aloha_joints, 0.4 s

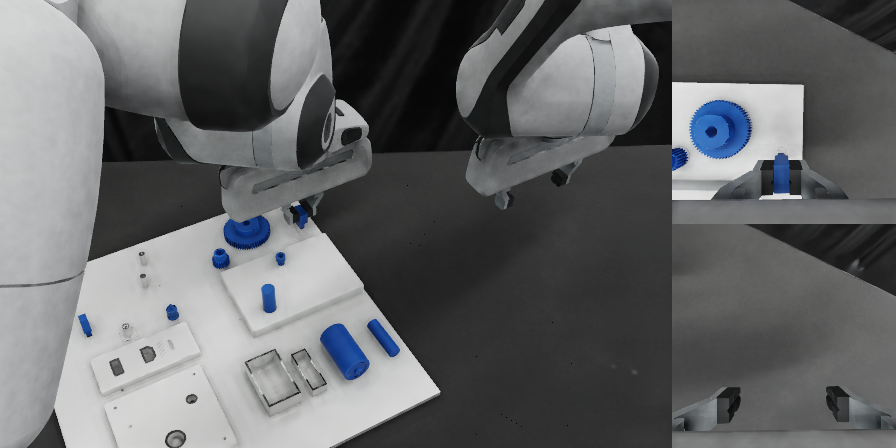R joints 7 19 -8 -132 6 151 17, 529 -266 105, 0 0 -100, 39 -92 0, 76. L joints -30 39 9 -109 -11 147 7, 580 26 42, 0 0 -100, 41 -91 0, 11. Camera -123 48 706, 71 -7 -70, -10 -99 0
[-0.528, 0.678, 0.159, -1.911, -0.189, 2.573, 0.118, 0.15, 0.126, 0.336, -0.144, -2.299, 0.096, 2.634, 0.289, 0.97]

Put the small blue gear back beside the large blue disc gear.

[-0.523, 0.698, 0.153, -1.905, -0.190, 2.588, 0.119, 0.08, 0.126, 0.336, -0.144, -2.299, 0.096, 2.634, 0.289, 1.00]
